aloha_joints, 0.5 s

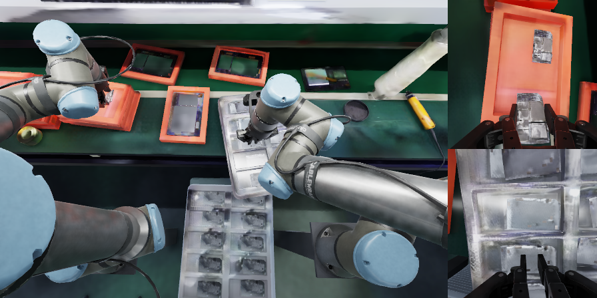R joints -35 -93 -132 -41 92 45, 347 -90 59, 4 7 -100, 16 -99 -6, 20. L joints -71 -91 -127 -39 97 -68, 482 421 118, 19 22 -96, 98 -6 18, 43. Camera 64 5 751, 34 1 -94, 1 -100 0
[-1.239, -1.590, -2.218, -0.674, 1.701, -1.190, 0.49, -0.617, -1.619, -2.301, -0.712, 1.601, 0.793, 0.23]

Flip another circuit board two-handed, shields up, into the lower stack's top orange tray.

[-1.396, -1.727, -2.212, -0.505, 2.021, -1.281, 0.37, -0.609, -1.626, -2.293, -0.714, 1.601, 0.802, 0.22]
